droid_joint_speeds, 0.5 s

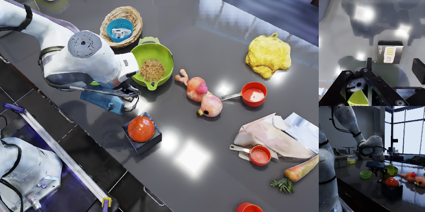R joints -27 -15 20 -164 34 161 -53, 394 -73 57, 23 6 -97, -25 97 0, 66. Camera 172 -426 723, 34 29 -89, 63 -77 -1

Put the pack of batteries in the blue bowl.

[0.08, 0.31, 0.00, 0.05, 0.18, 0.27, -0.12, 0.25]
